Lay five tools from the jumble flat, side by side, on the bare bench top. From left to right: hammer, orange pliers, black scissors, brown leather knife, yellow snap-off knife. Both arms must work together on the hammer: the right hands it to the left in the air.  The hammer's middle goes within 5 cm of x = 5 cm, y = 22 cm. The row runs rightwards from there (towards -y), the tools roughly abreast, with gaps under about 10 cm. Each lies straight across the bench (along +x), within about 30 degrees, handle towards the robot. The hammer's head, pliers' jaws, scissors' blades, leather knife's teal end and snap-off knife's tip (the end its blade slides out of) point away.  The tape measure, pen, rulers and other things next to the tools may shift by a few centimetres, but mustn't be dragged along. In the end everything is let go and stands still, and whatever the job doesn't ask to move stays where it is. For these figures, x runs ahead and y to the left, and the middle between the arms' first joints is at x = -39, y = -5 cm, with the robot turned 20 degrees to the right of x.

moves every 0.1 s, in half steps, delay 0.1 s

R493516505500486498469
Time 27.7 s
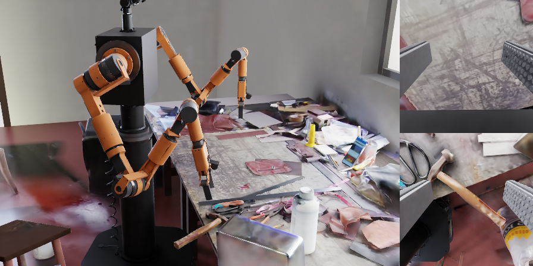C520 R506685594522597501486504401073e443666581 L551678791500600502490502401073e501651802

R485532510500472496469
R481540510499456494478
R483540510499442492500
R485544510499436492500
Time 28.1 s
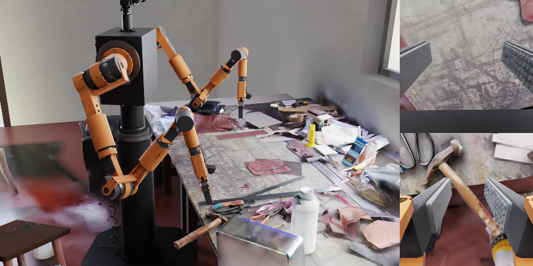C520 R504692597525597506515503401039e433667577 L551678791500600502490502401073e501651802

R487546512501432490500
R491546511503438490500
R493546513503444494500
R501542510502466496500
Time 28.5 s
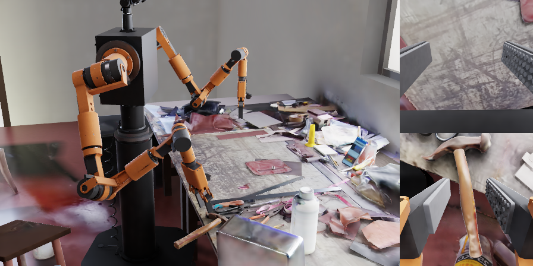C520 R502702599526595520562500421040e419666569 L551678791500600502490502401073e501651802

R505540509502488498500
R503522506
R500504502
hold
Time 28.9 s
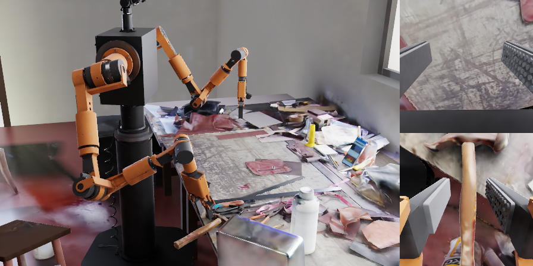C520 R502708600524594523570499429040e415665567 L551678791500600502490502401073e501651802

hold
R504526502
R506552503
R507558507
R509554509
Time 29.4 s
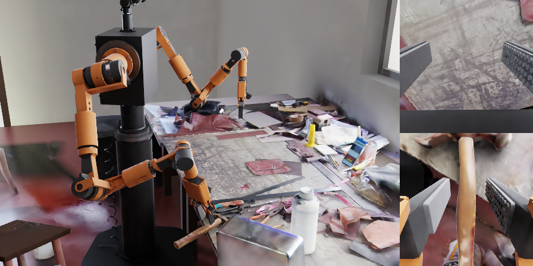C520 R504717601525594523570499429040e413666569 L551678791500600502490502401073e501651802

R507538507
R505524505
R502510504500500500460
R500502502500500500460
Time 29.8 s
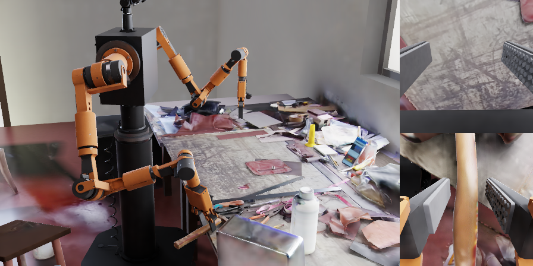C520 R505722602525594523570499429034e412667571 L551678791500600502490502401073e501651802

R500500500500500500474
R500500500500500500474
R500500500500500500474
R500472500
R500444500
R500442500
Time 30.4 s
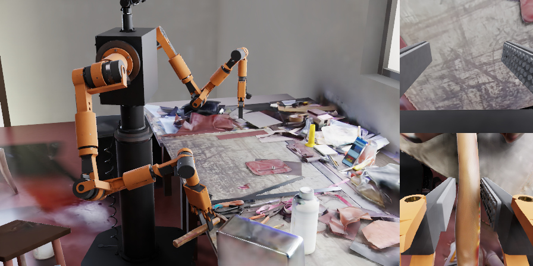C520 R504718603523594523571500429027e413667571 L551678791500600502490502401073e501651802

R504446500
R502470502
R502492500
hold
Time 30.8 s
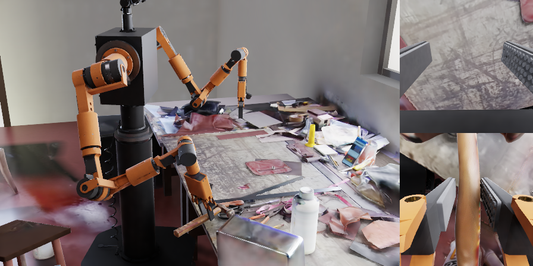C520 R504711603524594523570500429027e417666570 L551678791500600502490502401073e501651801

hold
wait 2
R505494524 L497502478500500500473
R510488547 L495506458500498502473
R517480579500506500490 L492510432499496506482
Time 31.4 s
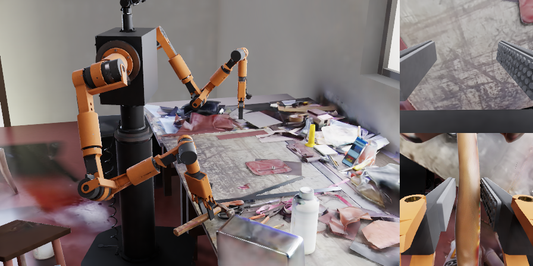C520 R504710605523595522570500429027e419667572 L551678789500600502491502400055e501651799

R522476600500514500490 L488512413499496508500
R528476616500520498490 L486514399499494510500
R528480620500526498490 L487514393499492512500
R529482626502528498490 L487514389499492512500
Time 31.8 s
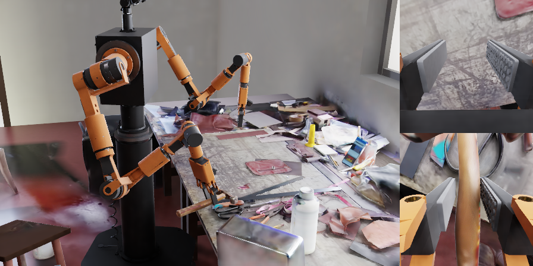C520 R510706630527595518557499418027e431672590 L548682767491600501496501400045e502650784

R529484624502532500490 L485514389498490514500e507480441
R529486624500534500490 L485514389498490516500e512474448
R529488626500532498490 L487514391498490516500
R527494626500530498490 L485514389498490514500
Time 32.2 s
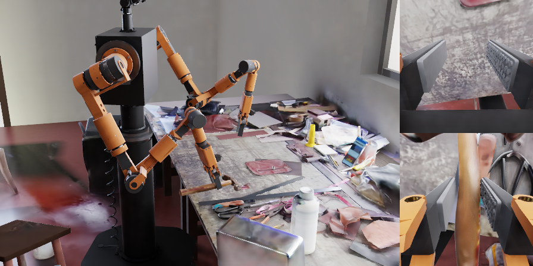C520 R515703653531595511536499407027e440674612 L545685746481598499504500400045e503646772

R527496626500528500490 L485512387498490514500
R527496626500522500490 L487512389500492514500e522456463
R527494626502516498490 L487512391499492512500e527452473
R525496614500508498490e541468562 L489510407499496508500
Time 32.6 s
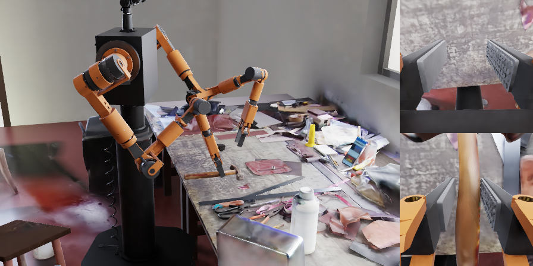C520 R522703683533594504515500401028e447668637 L542689719470595496513500401045e506637759

R522496604e550466545 L490510417499496506500
R519496574 L493506436
R512494553 L495504458
R507498525e521490504 L498502480e515482504
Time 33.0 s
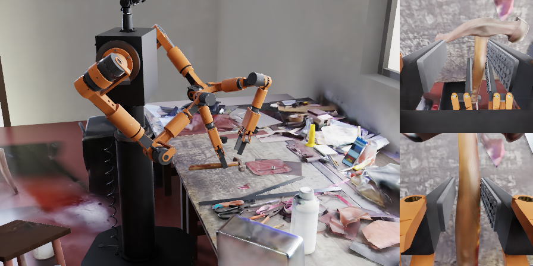C520 R525703699533594504515499401028e453663646 L540691705467594495515500401045e508630754

R503498508e515496490 L500500496e509490505
hold
hold
hold
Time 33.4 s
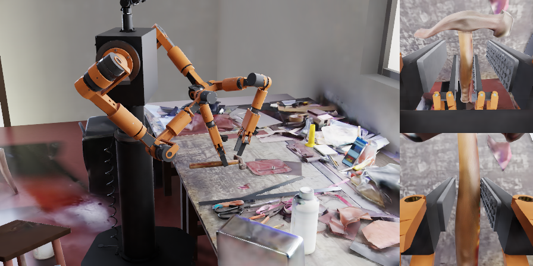C520 R526703701533594504515499401028e455662647 L540691703467594495515500401045e510629755

hold
hold
L494520499
L486540500
L480550500
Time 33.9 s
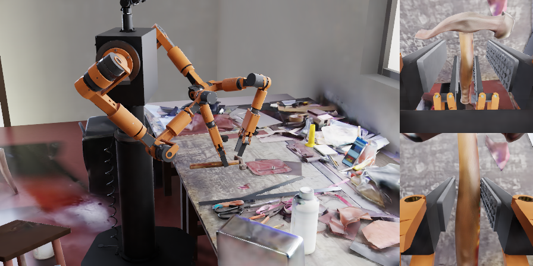C520 R526703701533594504514499401028e455662646 L540693703468594495515499401045e509630756

L480554498e503520530
L486540498e514508533
L490524503
L494510503500500502460
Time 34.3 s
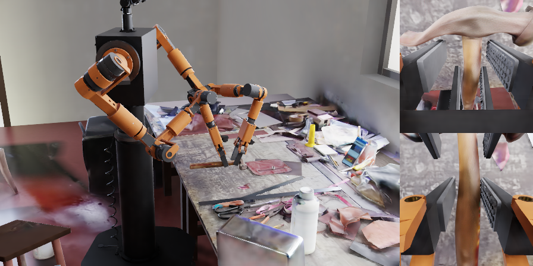C520 R526703700533594504514499401028e455662646 L536703704467594495515500401045e509634760

L500502500500500502460
L500500500500500500467
L500500500500500500477
L500500500500500500477
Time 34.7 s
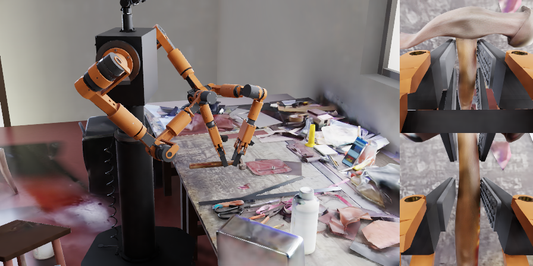C520 R526703701533594504515499401028e455662646 L536703702467594494515499401024e509634760

L500500500500500500477
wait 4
R500500500500500500524
R500498500500500500524
R492476499500500500521e523494487
R482456498500500500506e533490486 Le518490520
R488446469 Le523486525
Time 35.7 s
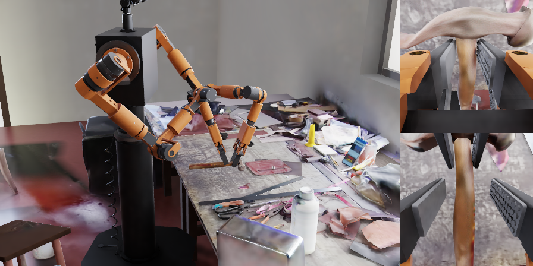C520 R525697702535594504514499401049e458662644 L535704703466594495515500401024e509635761

R493444442
R512478412502494498500 L499502526
R526508392504488498500e515524386 L496502551
R530522382504484496500e505524369 L496504583e511528591
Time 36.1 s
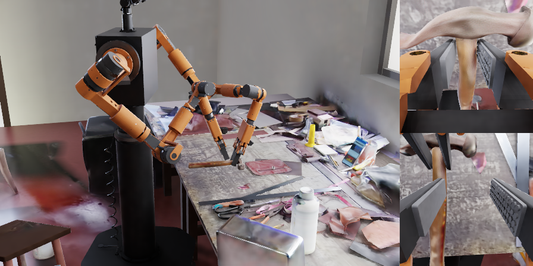C520 R526692684535593507519501402049e461663631 L535704708467594495515500401024e510637769

R535524383505478493500 L492506604e509532612
R533526383505476493500 L492508620500498502490
R533526385505474493500 L489508626502496502490
R533526383507472493512 L486508624
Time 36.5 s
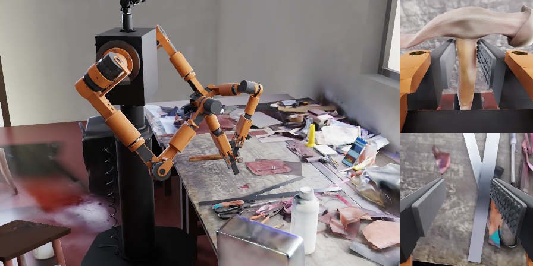C520 R534695663538591517536502407049e458666607 L535705729467594494516500401024e510643787

R533524385509472491512 L486506624500498502490
R533526383507476493508 L486506624
R531526386507476493500 L486506624
R531526386505480495500 L486508620500498504490e469508592
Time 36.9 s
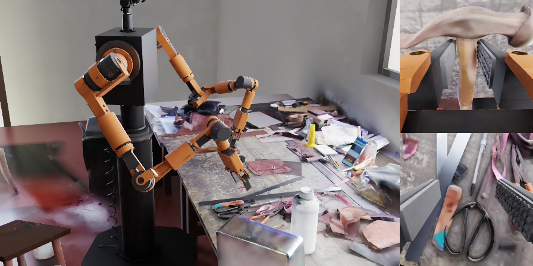C520 R542701636538586532559504419060e450665581 L534706760468594494519500402024e503648811

R533526383504484496500 L484510621e464506587
R535530403504490498500 L484518619
R533536420504496500500 L485524616
R526536463 L487542594
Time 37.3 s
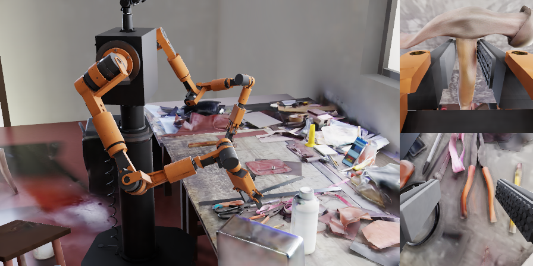C520 R549709614537585538566505425060e446661569 L533710787467594493520500402024e496650827

R518536502 L488558570
R507520509 L490554531
R501504506 L490546501
L493532491
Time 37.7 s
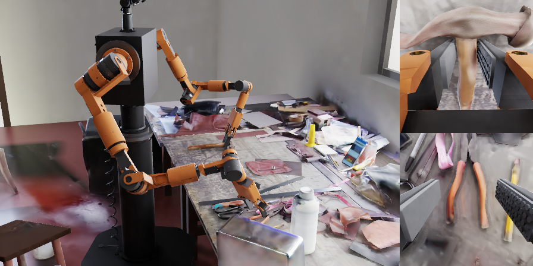C520 R551713614537585538566506425060e447661570 L532720798467594494521501402024e491650835

L493520491
L493510491
L493502489e498500502
L495500491
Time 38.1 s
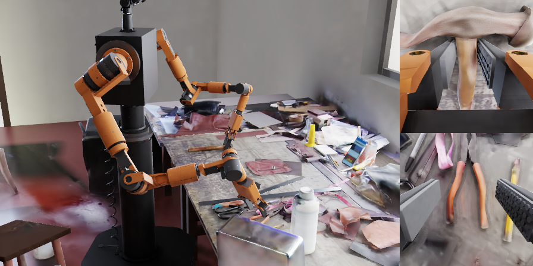C520 R551713614537585538566506425060e447661570 L533722798467594494519501402024e491650835

L495500491
L497500490
L497500490
L495500489
L495500491
L497500490
L497500488
L495500491
R509520507 L495498491498500500516
R520540516500502500500 L497498490498500500516
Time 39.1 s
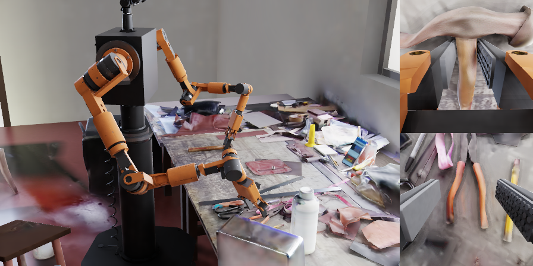C520 R552714614537585538566505425060e447661571 L533722798468594494520501402024e491651834

R520542520 L505474491498500502514
R518538518 L511448495500502502505
R514528513 L524424517
R507518511 L530406533
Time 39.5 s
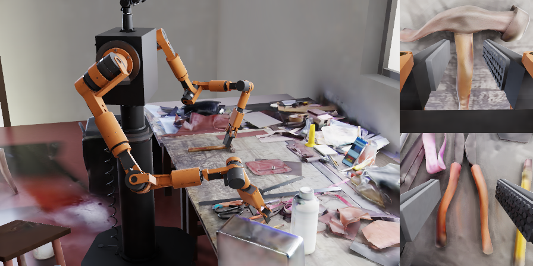C520 R556722617537585538565505424060e449662574 L534716798467594494520501402037e493648835

R503510506500500500460 L528412563
R502502502500500500460 L521424590
R500500498498500500460 L517436593
R498498498498500500460 L514446587
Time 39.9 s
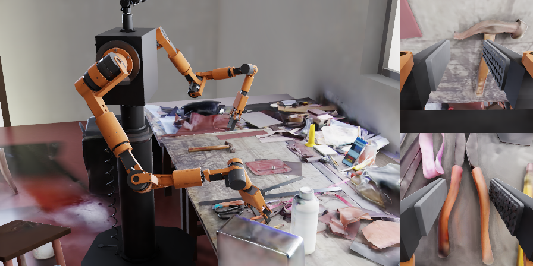C520 R557723618538585538565505424047e450662576 L541697816467594494519501402037e498638843

R500500500500500500460 L510460565e502470530
R500502500500500500460 L505472544e500480518
R491488491 L502486518
R482474486 L500496500
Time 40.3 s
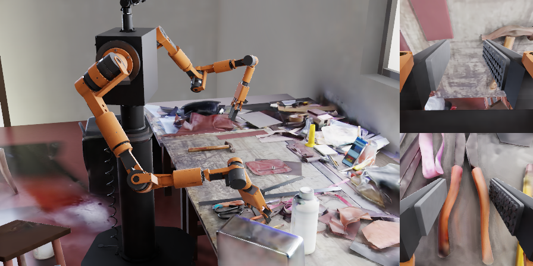C520 R556722618538585537566504425047e450662575 L543691827467594495520501402037e498633848

R480458484 L498498496
R482446482 L498498496
R486456486 L500498496
R489468489 L499498494
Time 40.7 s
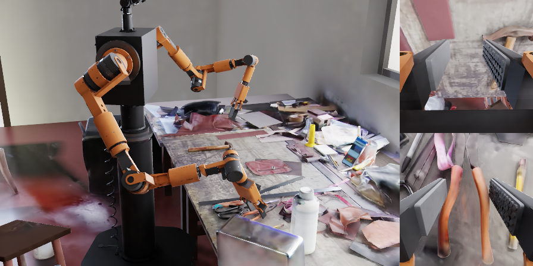C520 R552715615536585537566505425047e448662572 L543691827467594494520501402037e498632849

R495484495
hold
hold
hold
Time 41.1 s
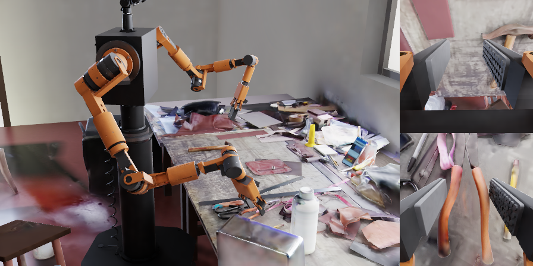C520 R551712614537585537566505425047e447661570 L542691827467594494519501402037e498632849

R493492523
R485486544
R476484571500502500490
R471482596
R467486611502502502490
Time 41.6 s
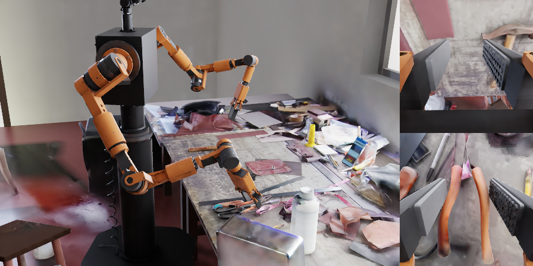C520 R547708625538585536564504423047e447663574 L542691827467594494519501402037e498632849

R465490615502504502490
R466494619502504500490
R466500619502506500490
R464502621502506502490
